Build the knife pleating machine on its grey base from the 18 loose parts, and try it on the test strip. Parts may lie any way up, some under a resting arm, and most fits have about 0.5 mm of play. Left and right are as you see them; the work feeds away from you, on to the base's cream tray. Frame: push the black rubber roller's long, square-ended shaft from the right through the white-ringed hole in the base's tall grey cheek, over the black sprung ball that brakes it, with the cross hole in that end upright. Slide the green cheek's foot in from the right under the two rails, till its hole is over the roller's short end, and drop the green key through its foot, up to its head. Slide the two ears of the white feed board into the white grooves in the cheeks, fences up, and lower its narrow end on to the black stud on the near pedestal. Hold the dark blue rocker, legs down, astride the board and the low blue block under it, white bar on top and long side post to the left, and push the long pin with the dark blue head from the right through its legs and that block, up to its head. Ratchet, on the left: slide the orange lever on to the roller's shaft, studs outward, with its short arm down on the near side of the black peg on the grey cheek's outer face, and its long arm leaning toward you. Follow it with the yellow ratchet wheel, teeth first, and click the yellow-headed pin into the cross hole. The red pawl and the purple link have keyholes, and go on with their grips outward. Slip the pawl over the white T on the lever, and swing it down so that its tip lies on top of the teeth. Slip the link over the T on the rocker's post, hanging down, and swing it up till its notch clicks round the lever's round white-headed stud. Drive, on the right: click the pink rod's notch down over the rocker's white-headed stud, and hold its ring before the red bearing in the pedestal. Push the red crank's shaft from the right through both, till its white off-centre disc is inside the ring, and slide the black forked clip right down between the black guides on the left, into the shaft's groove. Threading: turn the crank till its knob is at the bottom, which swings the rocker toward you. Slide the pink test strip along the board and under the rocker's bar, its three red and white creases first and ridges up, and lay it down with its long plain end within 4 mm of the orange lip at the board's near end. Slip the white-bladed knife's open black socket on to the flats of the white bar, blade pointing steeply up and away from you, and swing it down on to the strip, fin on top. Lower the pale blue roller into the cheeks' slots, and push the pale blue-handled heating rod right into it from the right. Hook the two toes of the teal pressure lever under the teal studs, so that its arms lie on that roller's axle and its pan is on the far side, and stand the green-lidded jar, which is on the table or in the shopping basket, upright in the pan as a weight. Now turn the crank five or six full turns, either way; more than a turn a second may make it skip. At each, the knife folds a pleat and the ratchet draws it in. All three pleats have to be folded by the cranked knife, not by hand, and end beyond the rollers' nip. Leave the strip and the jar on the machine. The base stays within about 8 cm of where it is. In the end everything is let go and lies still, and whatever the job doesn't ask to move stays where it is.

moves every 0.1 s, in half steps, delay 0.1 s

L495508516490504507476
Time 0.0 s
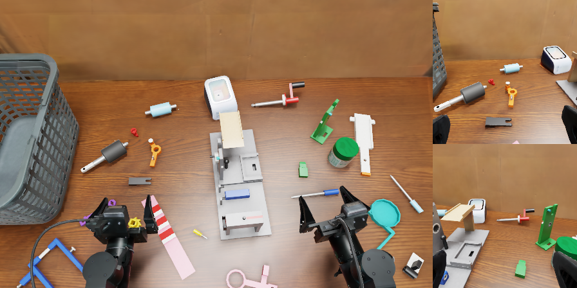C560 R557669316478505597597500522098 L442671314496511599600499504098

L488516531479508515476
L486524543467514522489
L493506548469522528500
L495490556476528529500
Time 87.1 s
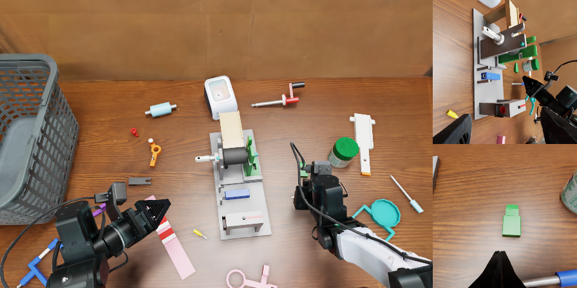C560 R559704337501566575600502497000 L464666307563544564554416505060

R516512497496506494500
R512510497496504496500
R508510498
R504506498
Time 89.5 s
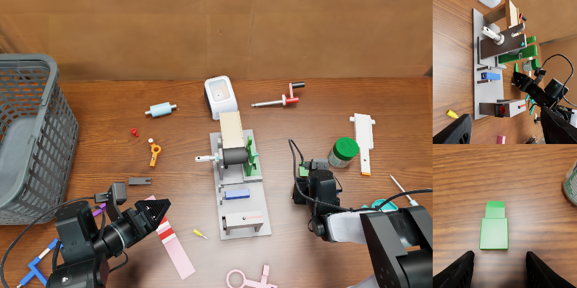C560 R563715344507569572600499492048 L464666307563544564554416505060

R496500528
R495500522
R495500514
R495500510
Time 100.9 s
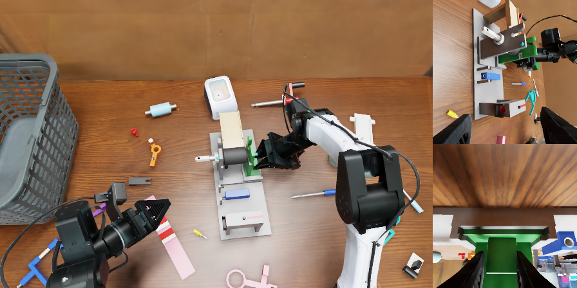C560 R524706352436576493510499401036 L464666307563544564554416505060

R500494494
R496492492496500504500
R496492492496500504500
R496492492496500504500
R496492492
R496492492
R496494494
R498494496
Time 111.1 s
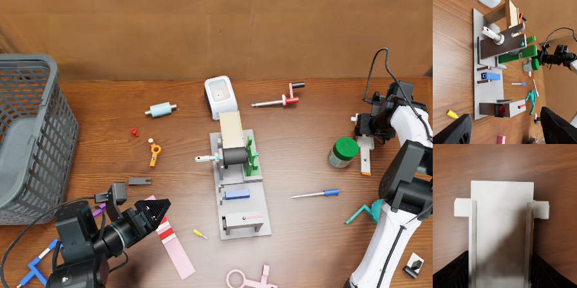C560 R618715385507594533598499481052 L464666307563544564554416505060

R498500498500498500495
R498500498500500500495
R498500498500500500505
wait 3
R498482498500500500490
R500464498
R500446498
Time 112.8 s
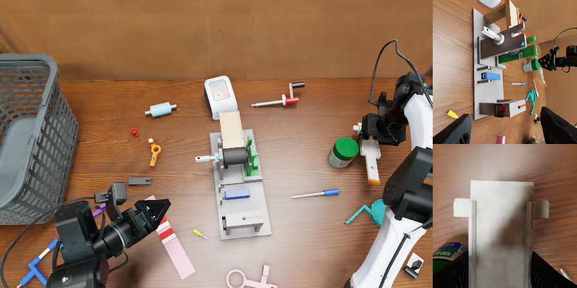C560 R608696367498599512597505477052 L464666307563544564554416505060

R466436472498504492490
R468442466495504490490
R464442458493504488490
R449434451491502486490
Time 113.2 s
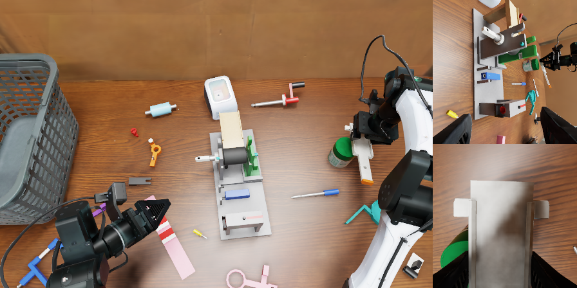C560 R599692362497600504598503478052 L464666307563544564554416505060

R464438468499502486490
R466440468501502484490
R466444456497502484490
R451444449493500482490
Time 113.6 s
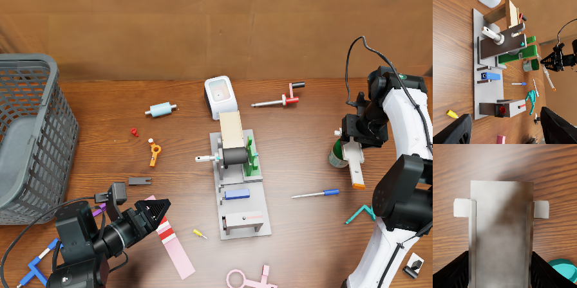C560 R589688356500600499598500481052 L464666307563544564554416505060

R468448464499500486490
R468448466501500484490
R468450456499500482490
R453448446499498478490
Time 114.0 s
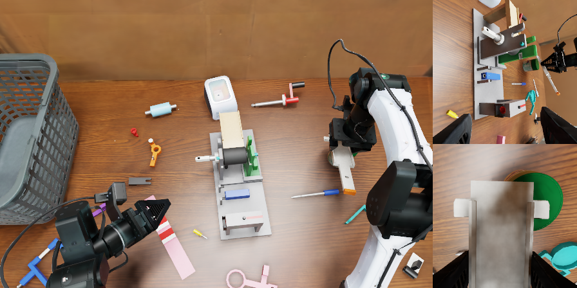C560 R580685350504600493599495484052 L464666307563544564554416505060

R468452462503498482490
R472452461505500482490
R471454453505498480490
R459452444503496476490
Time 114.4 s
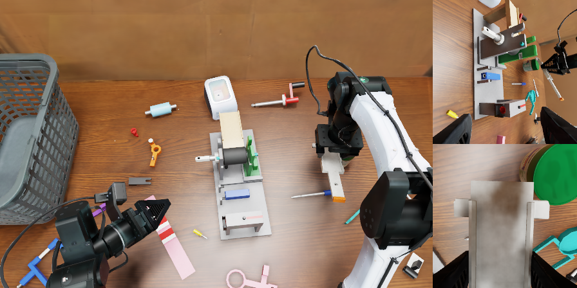C560 R570683344510599491599489489052 L464666307563544564554416505060

R472454461507498480490
R476456463511498479490
R474460455513498477490
R461456446515494475490
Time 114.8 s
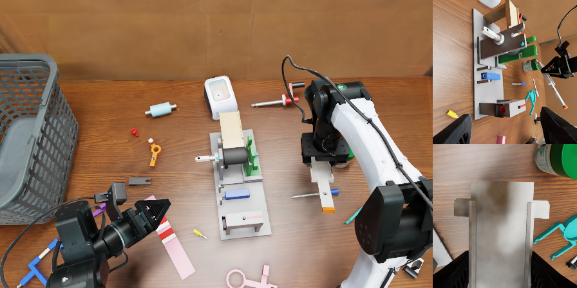C560 R561680337517598490598482495052 L464666307563544564554416505060

R474458463515496481490
R478460467519498483490
R474464463521498483490
R457462454525494481490
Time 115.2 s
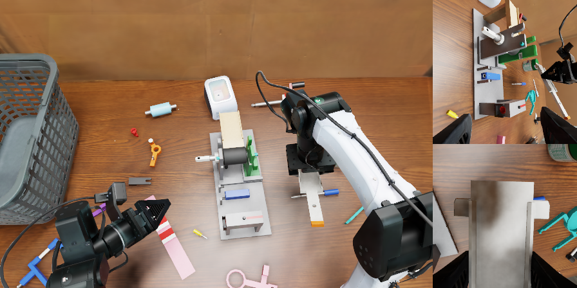C560 R552678330524597495597476500052 L464666307563544564554416505060

R473464473523496487490
R473468481528500493490
R465472482532498496490
R448472473534496496490
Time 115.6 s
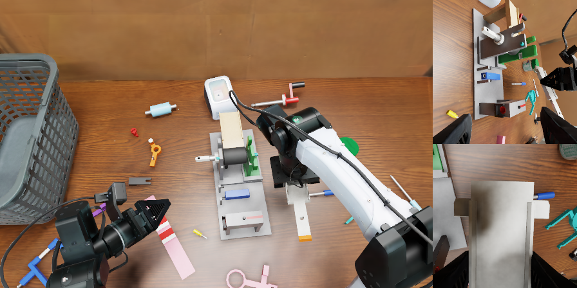C560 R543677325526597505596474504052 L464666307563544564554416505060

R469470482528498497490
R468474492526502505490
R460480498527502511490
R440482493527498515490
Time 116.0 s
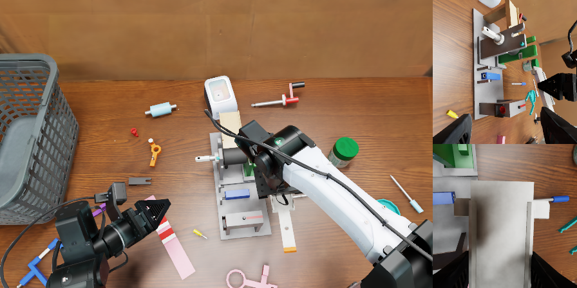C560 R532677322521596516597478507052 L464666307563544564554416505060

R462480494521500511490
R460484498517502515490
R448488505515502521490
R432490506515498527490
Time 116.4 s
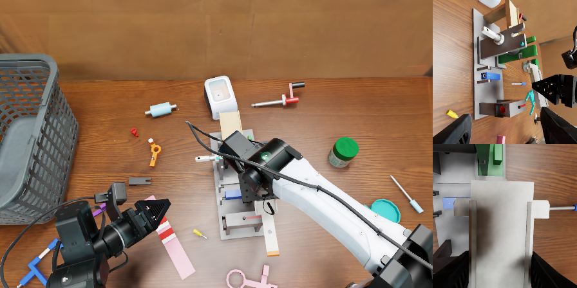C560 R521678322512596523599486509052 L464666307563544564554416505060

R456490500509500520490
R470504502505500516490
R474512507505502514490
R476514507505500510490
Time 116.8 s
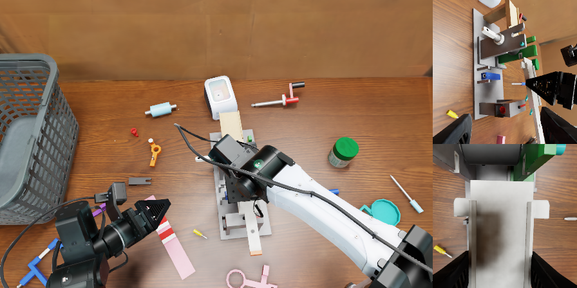C560 R512680323500596527599498511052 L464666307563544564554416505060

R492518506
R502524508
R511524509502506498490
R513516509502506498490
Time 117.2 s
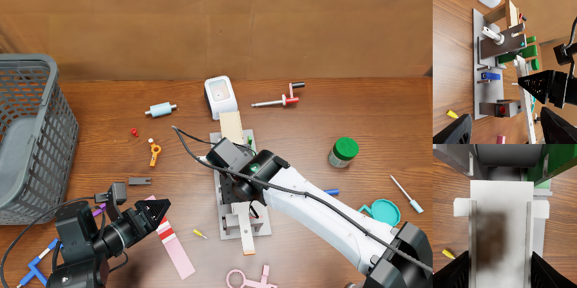C560 R510684323497596526599500512052 L464666307563544564554416505060

R513508515504506498490
R513504519504506498490
R511504523504504498490
R511504525504504498490
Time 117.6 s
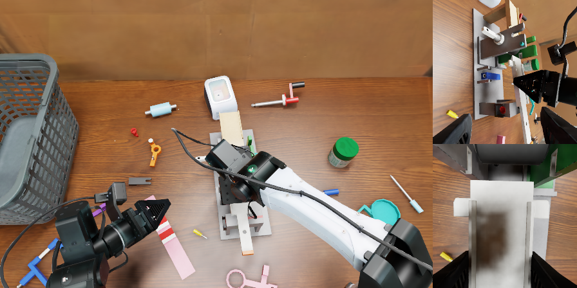C560 R509686323496597526599500512052 L464666307563544564554416505060

R514500529504504498490
R513494525506504498490
R513492523506504498490
R513492525508504496490
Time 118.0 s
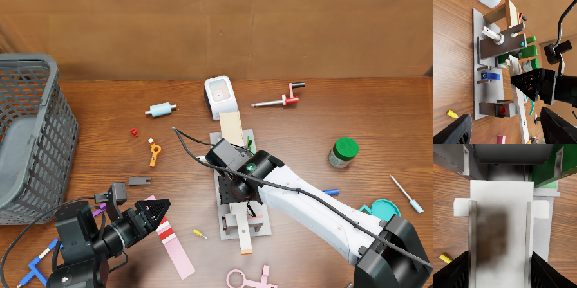C560 R509687324496597525599501511052 L464666307563544564554416505060

R513492525508504496490
R513492525508504496490
R513492525508504496490
R513492521508502496490
R511490517508502496490
R507490512
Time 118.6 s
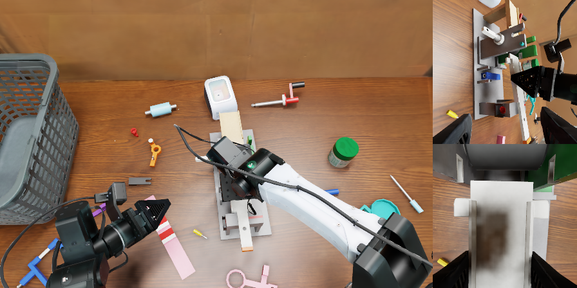C560 R511688326498596526600499510052 L464666307563544564554416505060

R502492506
R498492502
R496492500
R496494500
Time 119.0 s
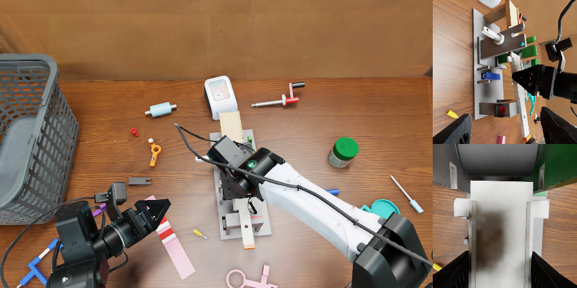C560 R511687327500596528600498509052 L464666307563544564554416505060

R496494500
R498496498
R498496498
R498496498
R498498498
R498498498
R498498498
R498498498
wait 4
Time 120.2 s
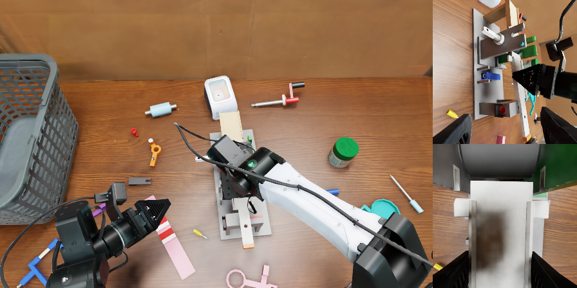C560 R511687327499596528600498509052 L464666307563544564554416505060

R498496504500498502490
R498494508502498504490
R499494512
R499496514
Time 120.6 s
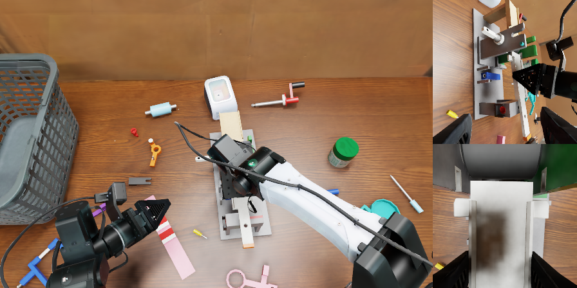C560 R511687328498596528600500510052 L464666307563544564554416505060

R499496516
R499498516
R499502512
R499504512
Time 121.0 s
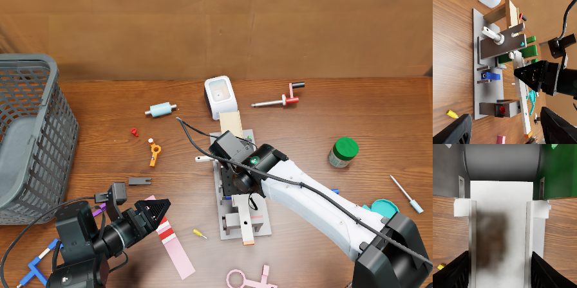C560 R510686329496596528599501511052 L464666307563544564554416505060

R499504510
R501506510
R501506510
R501506510
R503506510
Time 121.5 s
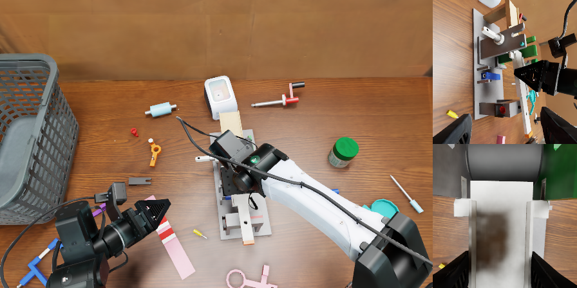C560 R510685329496596528599501511052 L464666307563544564554416505060

R503506510
R505504510
R502500506
hold
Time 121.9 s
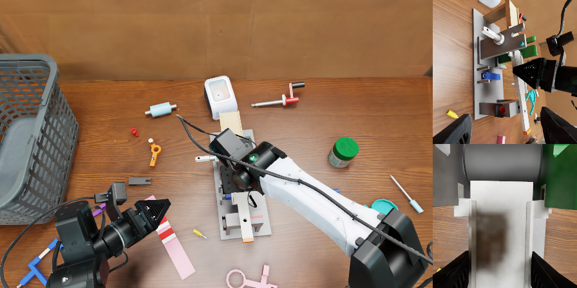C560 R510686331496596529599501510052 L464666307563544564554416505060

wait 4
R500498502
R498498508
R499498512
R499500516
R501500514
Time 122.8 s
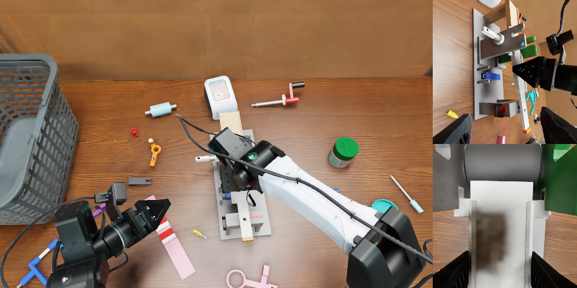C560 R510686332497596529599500510052 L464666307563544564554416505060

R501500510
R500500506
R500500504
R500500504
hold
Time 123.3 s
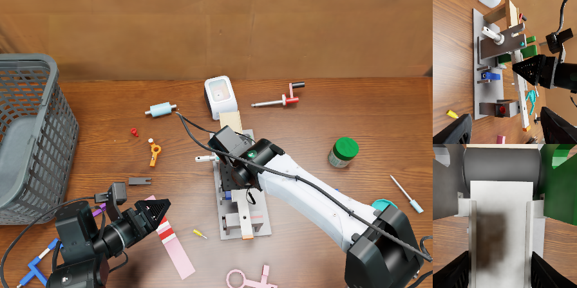C560 R510686332497596529599500510052 L464666307563544564554416505060

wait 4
R496498500502498500490
R494498498506498500490
R496500498508498502490
R496500498508498502490
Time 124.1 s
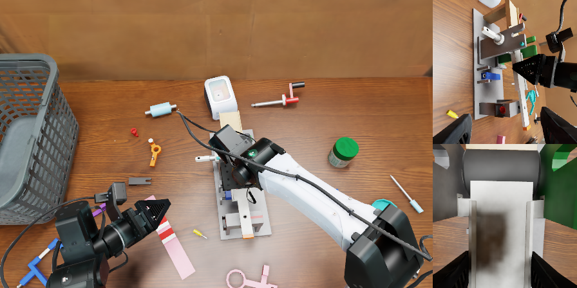C560 R510686333497596529599500511052 L464666307563544564554416505060

R498502496510500499490
R498502496510500499490
R500502496512500499490
R502504498512500499490
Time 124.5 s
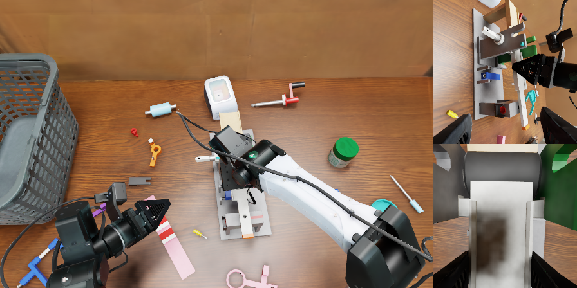C560 R510687333496595531599500511052 L464666307563544564554416505060

R502502498510500499490
R502502496508500500490
R500500496508500500490
R500500496508500500490
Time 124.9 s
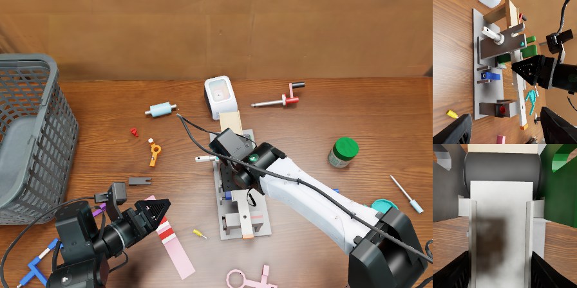C560 R510687333496594533599500511052 L464666307563544564554416505060

R502500498506500500490
R502500498506500500490
R502500496506500500490
R500500496506500500490
R500506492
R499510486502498498490
R499512484
R501516482500498498490
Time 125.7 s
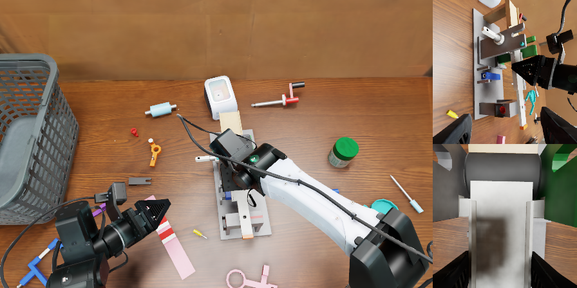C560 R510687333496594533599501511052 L464666307563544564554416505060

R501520478496496496490
R501520476496496496490
R501520478
R501520478
R501520478
R501520478
R501520478
R501520478496496496490
R501520478496496496490
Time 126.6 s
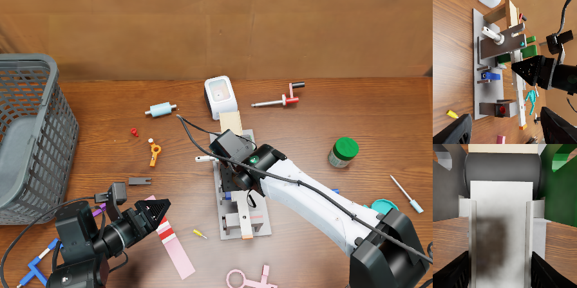C560 R510687333496594534599501511052 L464666307563544564554416505060

R501520478496496496490
R504510492498498498490
R506500504500502500490
R506500504
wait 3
R502500500500500500518
R502500500500500500518
R504500498500500498512
R502502496
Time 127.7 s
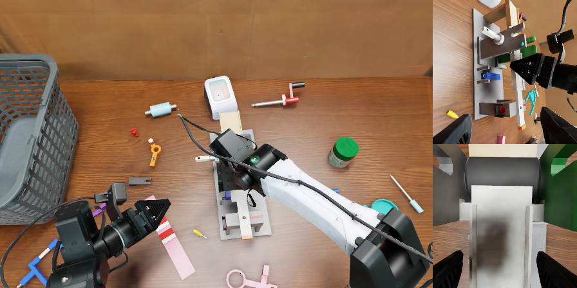C560 R510687334495594534599501510068 L464666307563544564554416505060

R502502496
R502502494
R502502494
R500502494
R500502496
R502502496
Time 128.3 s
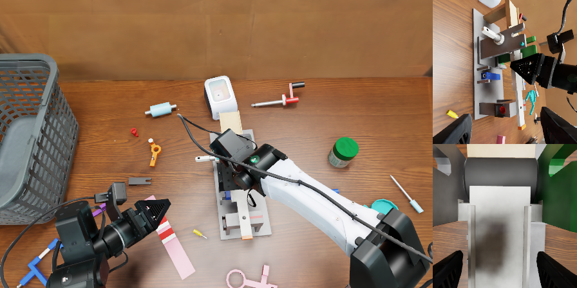C560 R510687334496594534599501510068 L464666307563544564554416505060

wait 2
R499482488
R499462480498498500500
R495442480
R487422487509498510500
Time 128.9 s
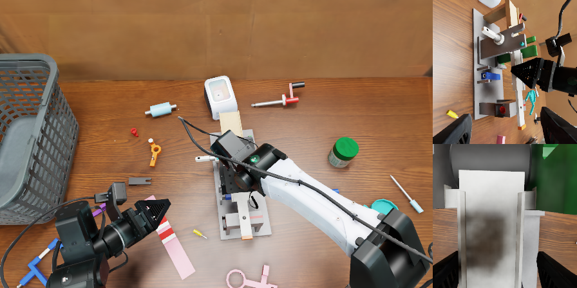C560 R512686330500595530599497510068 L464666307563544564554416505060

R510422505507512514500
R531430526501524518500
R540442536499528518500
R550446537497534522500
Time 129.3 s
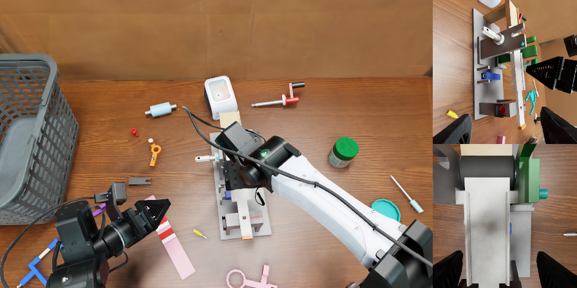C560 R518676332499595531600500503068 L464666307563544564554416505060

R550446531495534524500
R544446528495532524500
R545442526497532526500
R547442522497534526500
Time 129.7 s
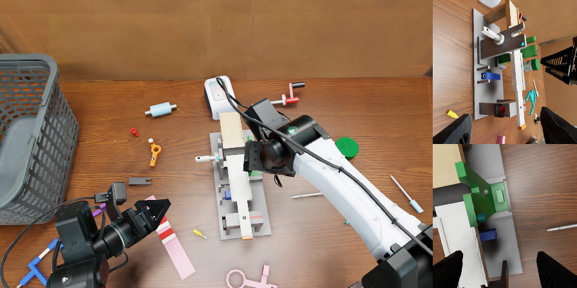C560 R528670337498596527599506486068 L464666307563544564554416505060

R543448518497532524500
R547452520497534524500
R555456517495538526500
R543466516497532522500
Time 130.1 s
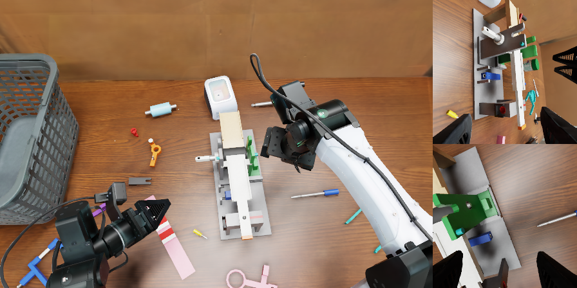C560 R539665339495597523594512467068 L464666307563544564554416505060

R545478514495534522500
R553486513491536525500
R541490510493530520500
R543502514491532521500
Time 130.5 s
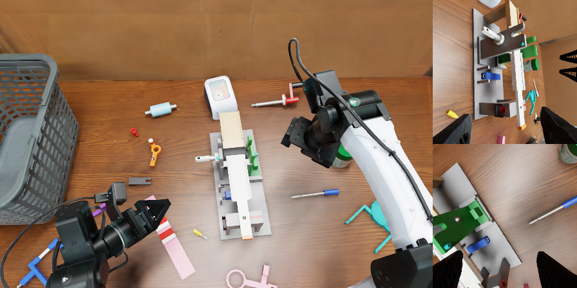C560 R550662341493597521585517450068 L464666307563544564554416505060

R547518512485534523500
R535518512487528519500
R539530512485530519500
R541538512483532521500
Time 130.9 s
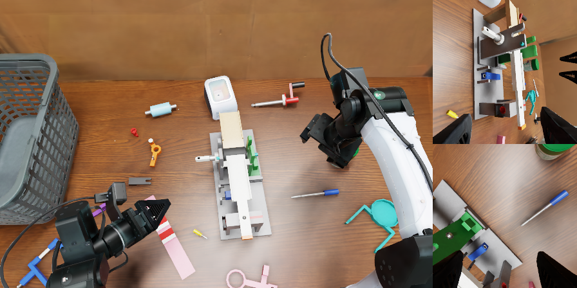C560 R558665342490598517576519438068 L464666307563544564554416505060

R534534508485528519500
R536546504483530519500
R536556500479532521500
R534558496479530519500
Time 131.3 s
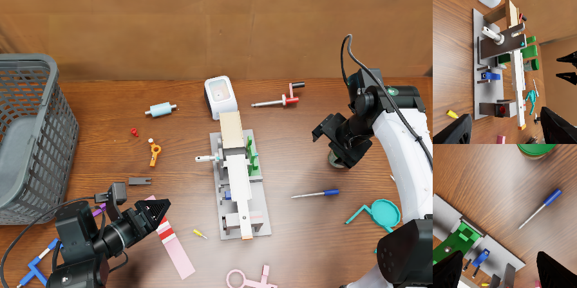C560 R566669343485598513564519426068 L464666307563544564554416505060

R536570492477530521500
R534574490477530523500
R530568492479528521500
R531574486477530521500
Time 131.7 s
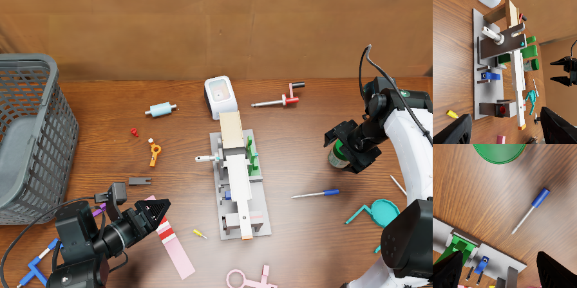C560 R574678341480598505551514415068 L464666307563544564554416505060

R531576482477532523500
R527566483481530521500
R527568481479532521500
R521562479481530523500
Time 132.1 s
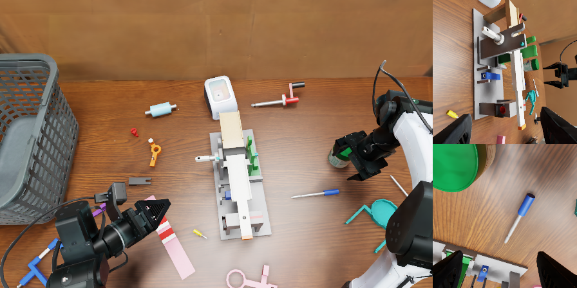C560 R580687339474597499538510408068 L464666307563544564554416505060

R521562479481530523500
R511548483487522519500
R505540488489520517500
R501536488489518517500
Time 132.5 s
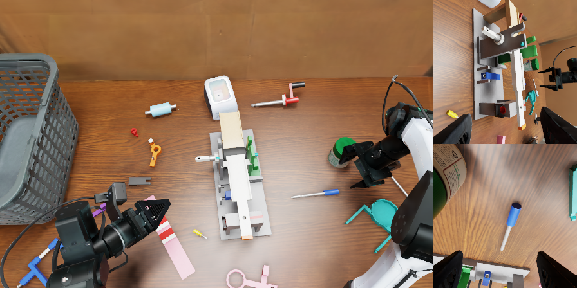C560 R585693336468595496527506404068 L464666307563544564554416505060

R503538486489520517500
R503538486489518515500
R501534486491516513500
R499532488491514513500
